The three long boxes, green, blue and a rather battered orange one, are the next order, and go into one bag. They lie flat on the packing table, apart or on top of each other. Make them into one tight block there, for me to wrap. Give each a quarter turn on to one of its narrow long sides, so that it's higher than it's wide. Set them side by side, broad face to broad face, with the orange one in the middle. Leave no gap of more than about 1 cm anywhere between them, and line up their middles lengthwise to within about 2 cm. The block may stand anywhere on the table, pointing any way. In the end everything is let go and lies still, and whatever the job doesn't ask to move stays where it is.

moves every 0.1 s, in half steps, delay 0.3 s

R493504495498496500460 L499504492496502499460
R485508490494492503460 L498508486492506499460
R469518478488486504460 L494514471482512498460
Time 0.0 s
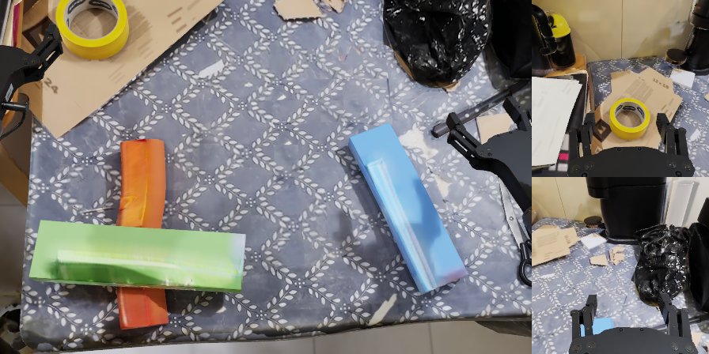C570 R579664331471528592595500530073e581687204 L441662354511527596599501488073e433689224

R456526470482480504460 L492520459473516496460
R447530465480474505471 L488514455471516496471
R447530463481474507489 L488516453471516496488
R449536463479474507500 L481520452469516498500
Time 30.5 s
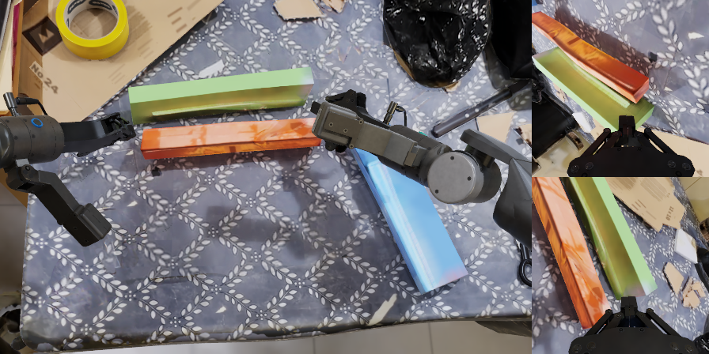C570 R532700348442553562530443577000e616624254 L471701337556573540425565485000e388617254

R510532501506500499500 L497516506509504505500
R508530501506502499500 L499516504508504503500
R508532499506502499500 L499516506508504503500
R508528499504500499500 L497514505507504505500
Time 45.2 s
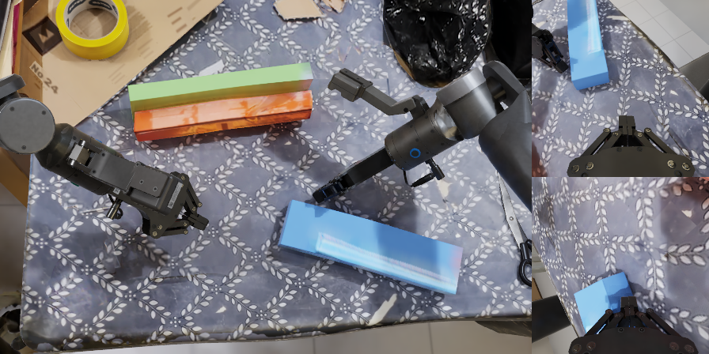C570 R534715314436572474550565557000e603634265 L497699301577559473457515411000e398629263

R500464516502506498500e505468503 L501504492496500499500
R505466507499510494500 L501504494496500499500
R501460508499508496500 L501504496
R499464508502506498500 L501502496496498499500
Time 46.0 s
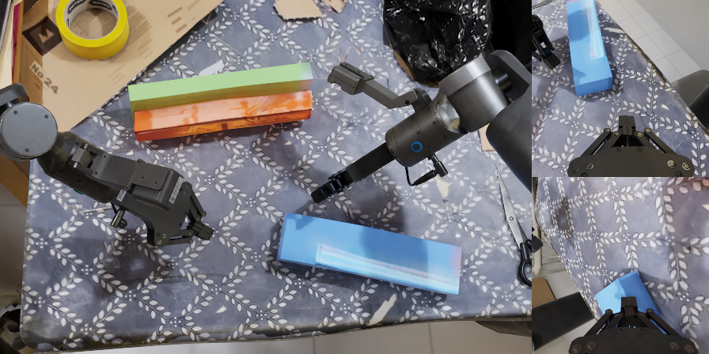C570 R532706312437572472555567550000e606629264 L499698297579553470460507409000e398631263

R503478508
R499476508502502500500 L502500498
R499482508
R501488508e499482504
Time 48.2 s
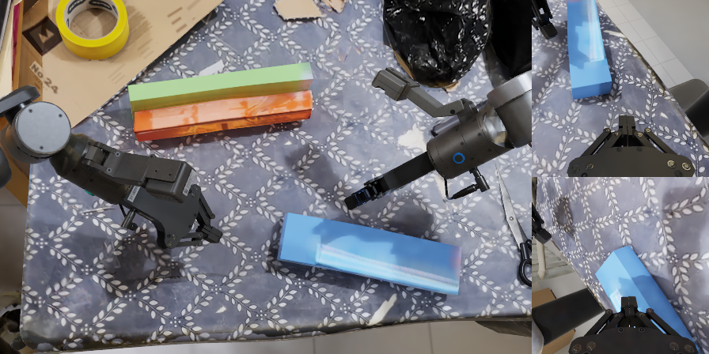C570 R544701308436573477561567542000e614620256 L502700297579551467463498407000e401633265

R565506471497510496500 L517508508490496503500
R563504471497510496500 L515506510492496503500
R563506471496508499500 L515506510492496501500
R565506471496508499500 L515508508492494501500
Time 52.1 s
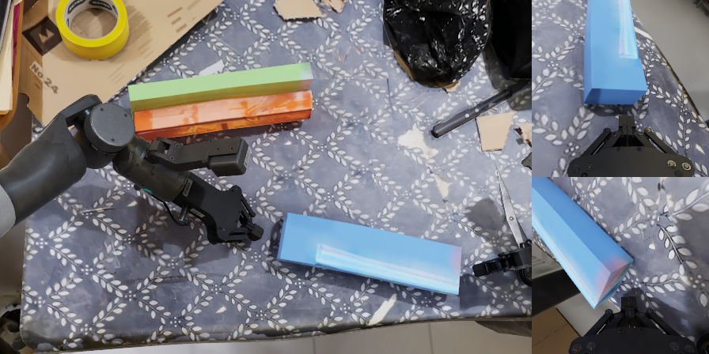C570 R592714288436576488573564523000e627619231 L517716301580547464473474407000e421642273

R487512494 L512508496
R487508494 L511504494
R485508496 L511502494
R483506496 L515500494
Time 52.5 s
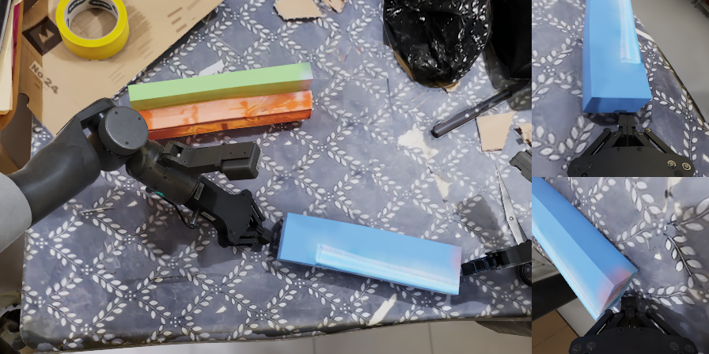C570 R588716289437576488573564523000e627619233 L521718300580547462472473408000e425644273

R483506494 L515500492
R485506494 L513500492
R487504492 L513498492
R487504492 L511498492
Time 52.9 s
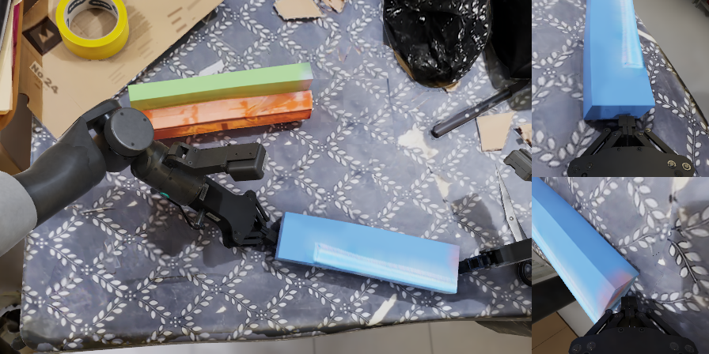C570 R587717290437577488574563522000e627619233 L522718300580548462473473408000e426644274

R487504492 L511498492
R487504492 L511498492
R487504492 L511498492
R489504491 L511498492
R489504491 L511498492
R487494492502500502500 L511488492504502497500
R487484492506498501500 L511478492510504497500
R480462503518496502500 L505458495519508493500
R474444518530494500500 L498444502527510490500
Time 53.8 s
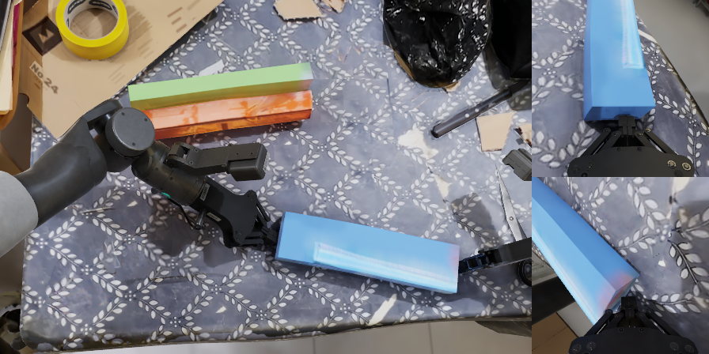C570 R587717290438578489575563522000e627619232 L523718301579548463473474407000e425644274

R462452531534490501500 L487452508531508490500
R453466541536488501500 L478466513533506491500
R445480544536486501500 L470480514533506491500
R439488545536484501500 L466488517533504491500
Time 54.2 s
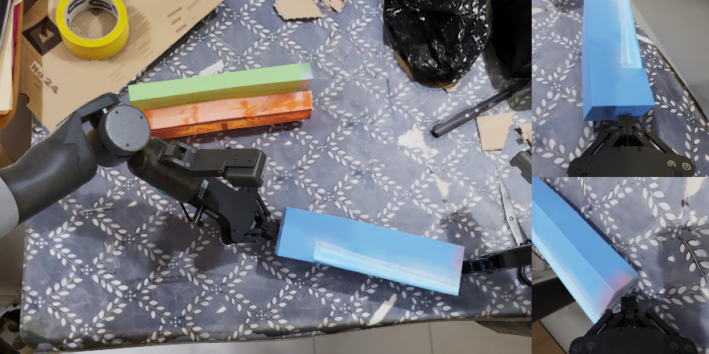C570 R586712290441580498576557532000e629619223 L521712302579551467468489406000e420639273

R437492545534484501500 L464492519533504493500
R437496541533484502500 L464492519532504496500
R436500535531482502500 L466490521532504496500e461496477
R436502533531482502500 L466490521534504495500e460498475
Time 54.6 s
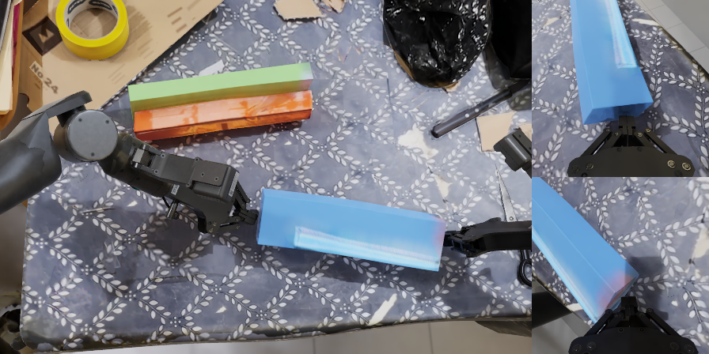C570 R578709301443580516574542553000e630619221 L513710307580555479465515407000e411634271

R438504533531484502500 L468486520533502493500
R438506531531484502500 L468488518532504496500
R436506531531482502500 L466488521532504500500
R436506531531482502500 L467486523534504499500
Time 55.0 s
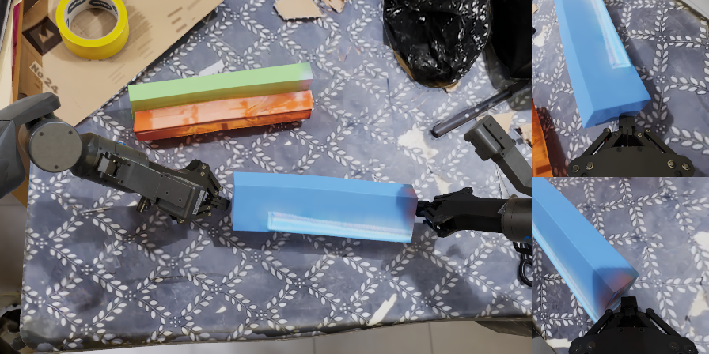C570 R569708312442575530568525569000e629619225 L504710312580559491463538415000e403632266

R438506531531482502500e490522534 L468484520534504499500
R440508530529484502500e488526534 L468486520532504500500
R438506535531484504500 L468486520533504502500
R438506535531484504500 L469486522533504504500
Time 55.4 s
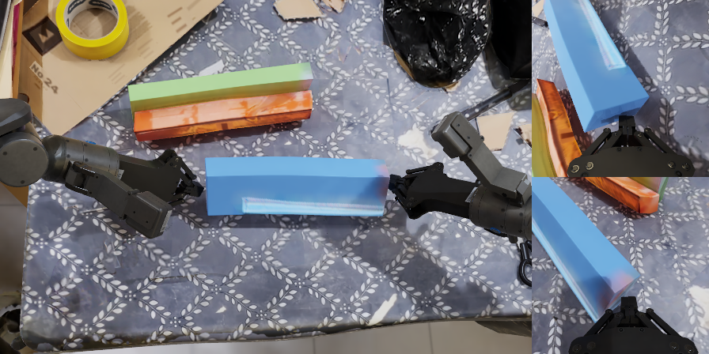C570 R559707322439567542561505579000e627620232 L494710318579561505460557428000e397630262

R438506533531484504500 L469486522533504504500
R440506530531484504500 L469486522533504504500e476504473
R457508512517488504500 L487488510518502502500e485506482
R463510509513490504500 L493488507514500500500
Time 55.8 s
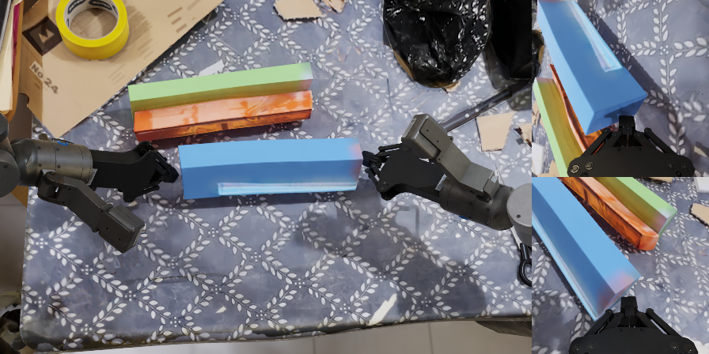C570 R551707330435557550554488583000e625624239 L486710323577562516456569443000e392629257

R462506515517490504500 L491488509519502504500
R459506512515490504500 L487490512517502504500
R466506505510492503500 L495488507514504500500
R470510502510492503500 L499492506512502500500
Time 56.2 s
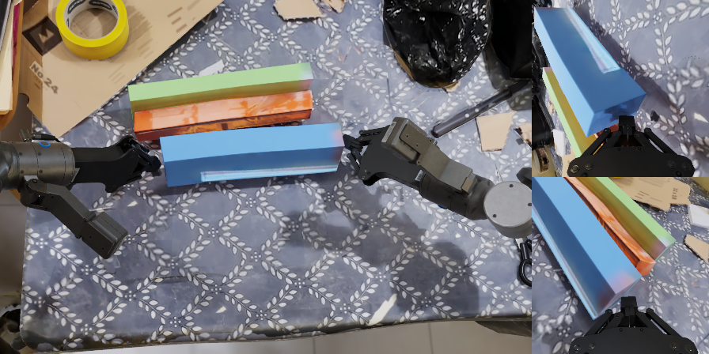C570 R543707338430546555548472583000e621627246 L479709327573562527451576458000e389629253

R472512500511492505500 L501496504510502501500
R475514497509494505500e489526508 L502498502510504501500
R475514495506494503500e491526505 L504498499510504501500
R475512497506494503500 L504500499508502501500
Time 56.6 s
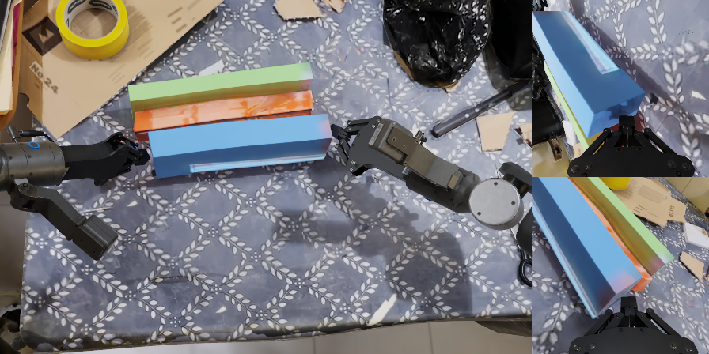C570 R539707341428540557545464582000e618630250 L475709330572562532448578465000e387628251

R475510497508494503500 L504500499508502501500
R477510495506494503500 L504500497508502499500
R481510491 L507498495
R482508488 L509496495
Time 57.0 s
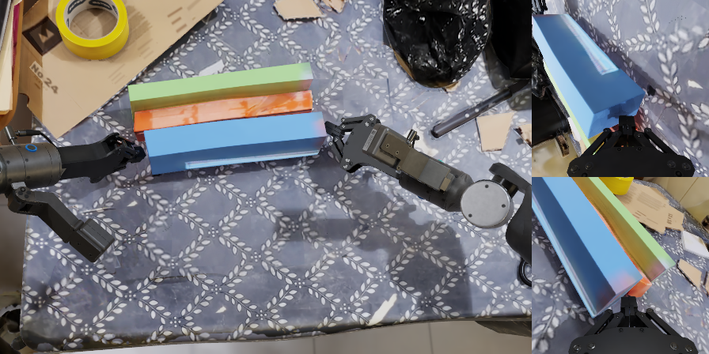C570 R537709343427535558543458580000e616634252 L473709331570561536445579472000e387629250

R484506488 L512494496
R484506488 L512494496
R484506488 L512494496
R484506488 L512494496
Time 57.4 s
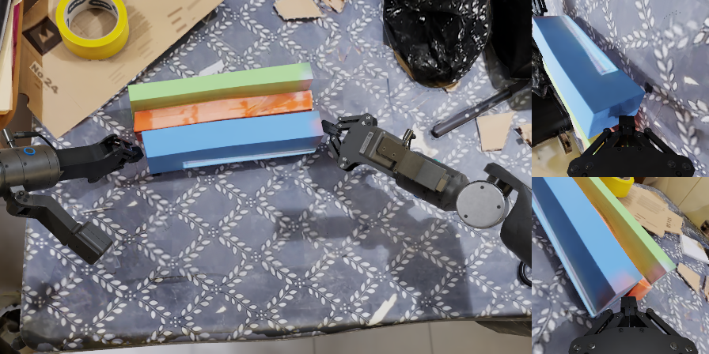C570 R536709344426534558542456579000e615635253 L473710331570561538445579474000e386629250

R484504486 L512494496
R484504486 L512494496
R482504488 L512496498
R482504488499498504500 L512496502500504498500
R481506494 L511500509
R479508495498500502500 L510500513
R479506495 L510500511
R479510493 L511502507
R479514497 L511504507501504496500
R481516496 L511506507
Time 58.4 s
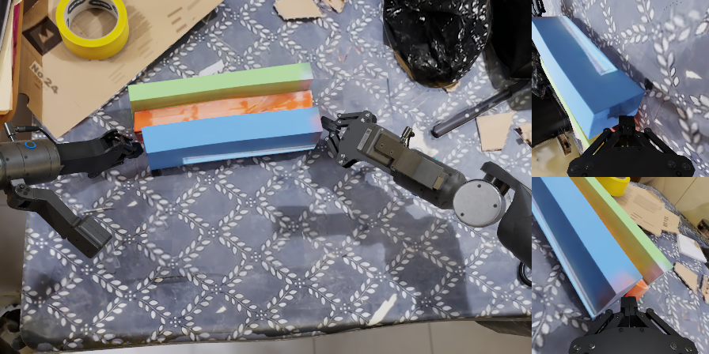C570 R536709346427533560544456578000e614635253 L472711333570561537444579475000e388629252

R481516493499496504500 L511504505
R480512489 L512500500
R482508486 L512496498
R482504486 L514494498
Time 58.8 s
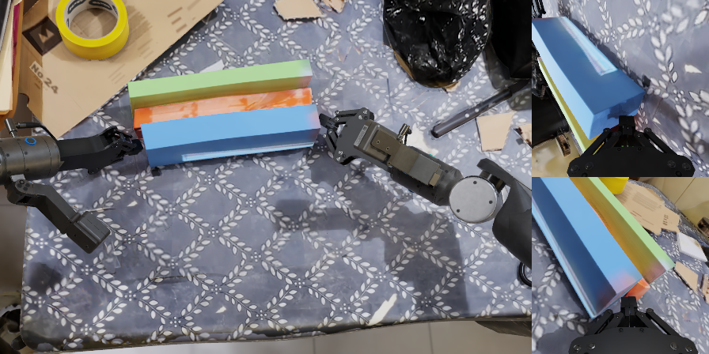C570 R536711348427533560544455578000e613636255 L472713335571561537444579476000e389630253

R482504486 L514494498
R482504486 L514494498
R482504486 L514494498
R482504486 L514494498
R482504486 L514494498
R485504490 L510494499
R489504493 L508496499
R500502500500498500500 L498498500500500500500
R511500505500500498500 L488502500
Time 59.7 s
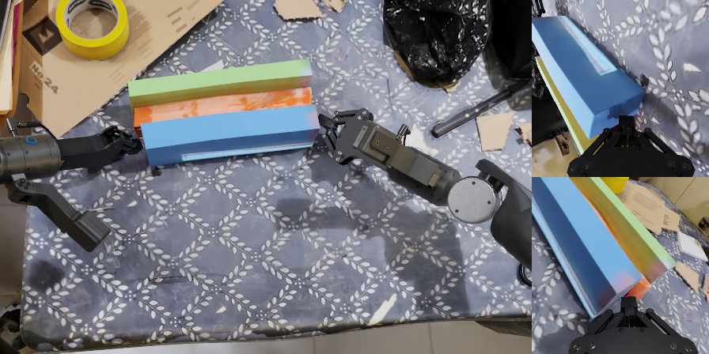C570 R536711348427533560544456578000e613637255 L472713336571561537444579475000e389631254

R529480508 L467480496
R548458512 L451460495
R542428512502502500540 L457434496500498500540
R527414508502502502540 L471416498500498500540
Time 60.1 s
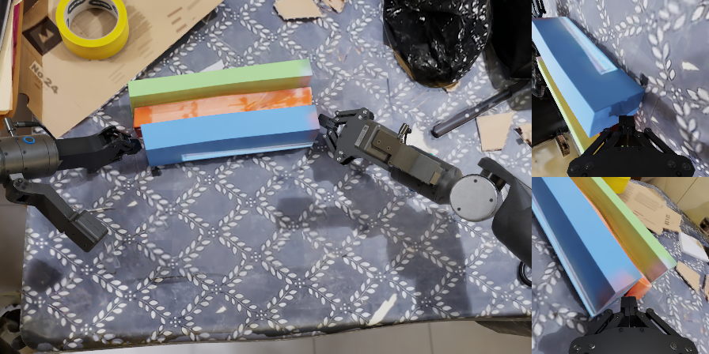C570 R536711348427533559543456579000e613637255 L472713336571560536445580476000e389631253

R519404507502500502540 L478404499502500500540
R521406505502500500540 L478404499502500500540
R519404506502500502530e525482460 L476406499502500500531
R519406506502500502516e521488463 L478408499502500500517
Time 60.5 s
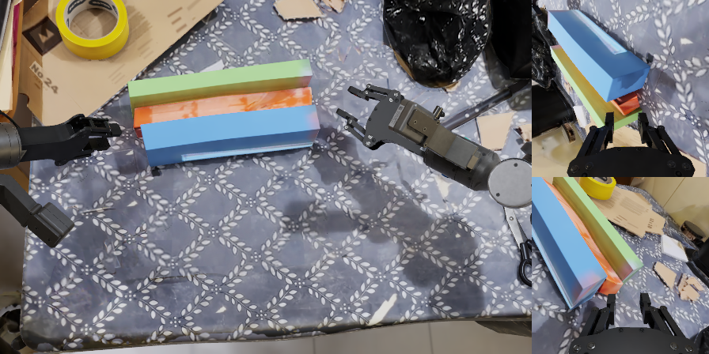C570 R545698349427534560544456578036e618630249 L463700334571561536444579474035e383624246

R510446503 L486444500502500500505e489496477
R502484500 L496478501e494506489
L499502496
L499504496
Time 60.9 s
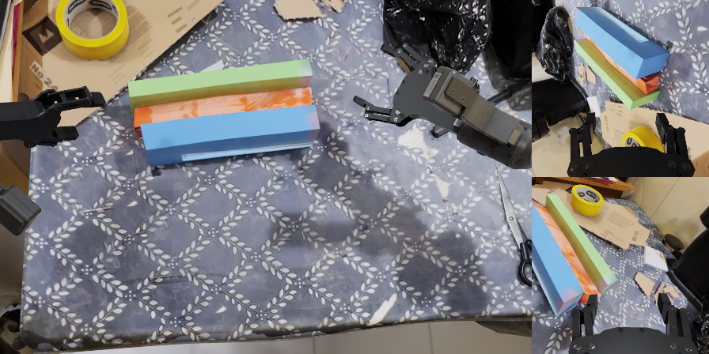C570 R549680351427533560544455578071e623625242 L458682334571561536445579475071e380619240

L499504496
L500504498
hold
hold
hold
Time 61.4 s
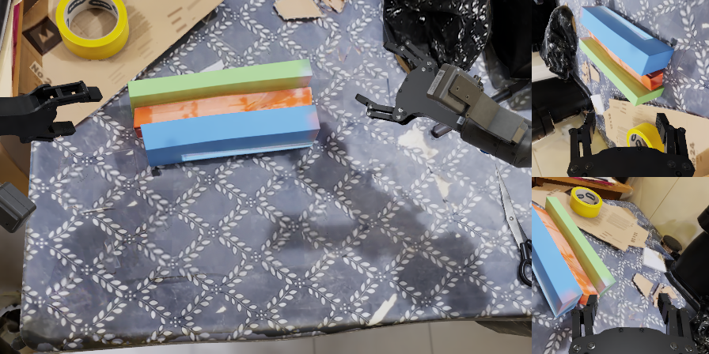C570 R549679350427533560544455578071e623625242 L458681334571560537445580475072e379620239

hold
hold
hold
hold
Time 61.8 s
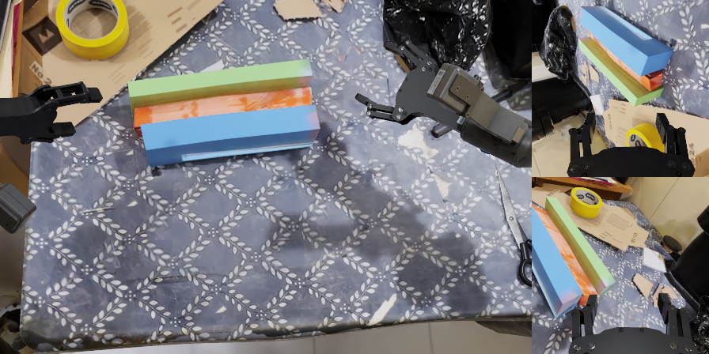C570 R549679350427533560544455578071e623625242 L458681334571561536445580475072e379620239

hold
hold
hold
hold
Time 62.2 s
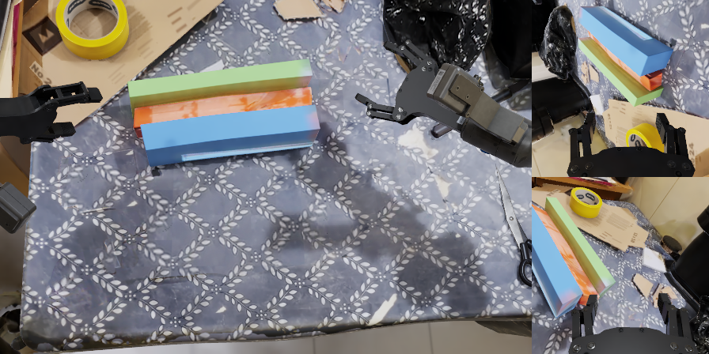C570 R549679350427533560544455578071e623625242 L458681334571561536445579475072e379620239

hold
hold
hold
hold
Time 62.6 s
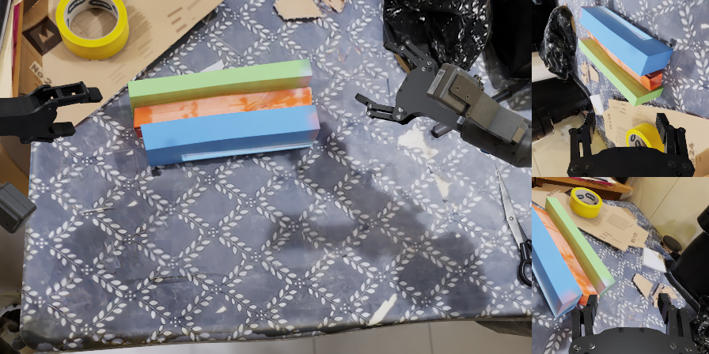C570 R549679350427533560544455578071e623625242 L458681334571561536445579475072e379620240

done
